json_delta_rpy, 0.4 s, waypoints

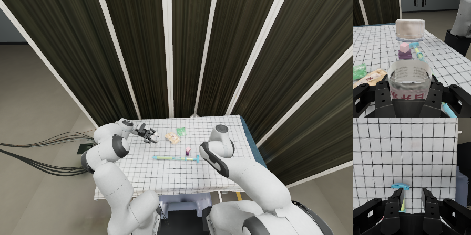R 365 -192 221, 0 1 -100, -100 2 0, 31. L 529 225 152, -26 -89 -37, -96 28 -1, 49. Camera -53 49 1141, 64 0 -77, 1 -100 0

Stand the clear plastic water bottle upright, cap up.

{"right": {"position": {"x": 0.2, "y": 0.0, "z": -0.2}, "rotation": {"roll": 0.1, "pitch": 0.0, "yaw": 0.0}, "grip": 0.37}, "left": {"position": {"x": -11.0, "y": -2.9, "z": 3.3}, "rotation": {"roll": -7.5, "pitch": 2.6, "yaw": 2.5}, "grip": 0.10}}
